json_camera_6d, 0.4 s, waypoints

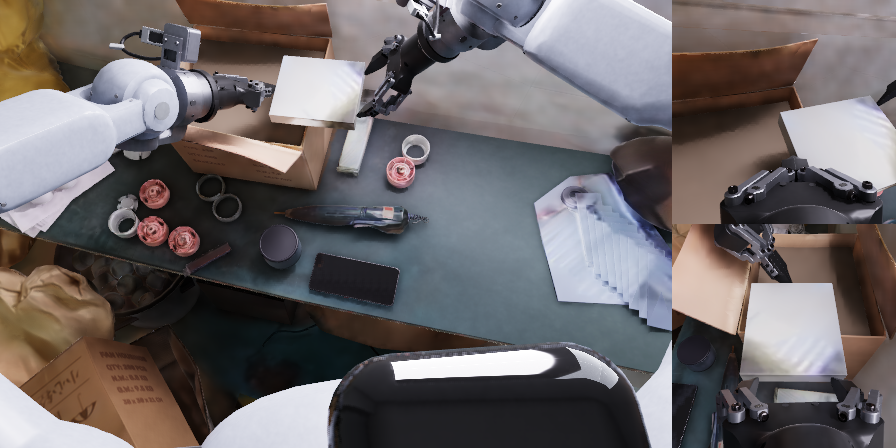R 45 -211 878, -52 21 83, 17 -92 34, 82. L -101 -226 899, 49 -26 83, 85 33 -40, 0. Camera 989, 0 -39 -92
{"right": {"position": [0.045, -0.211, 0.878], "rotation": [-0.839, -0.317, -0.443, 0.167, -0.924, 0.344], "gripper": 0.082}, "left": {"position": [-0.101, -0.226, 0.899], "rotation": [0.172, -0.907, -0.384, 0.852, 0.332, -0.404], "gripper": 0.000}}

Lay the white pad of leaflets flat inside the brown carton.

{"right": {"position": [-0.025, -0.230, 0.882], "rotation": [-0.835, -0.303, -0.459, 0.148, -0.928, 0.342], "gripper": 0.081}, "left": {"position": [-0.147, -0.241, 0.903], "rotation": [0.166, -0.907, -0.387, 0.842, 0.334, -0.424], "gripper": 0.000}}
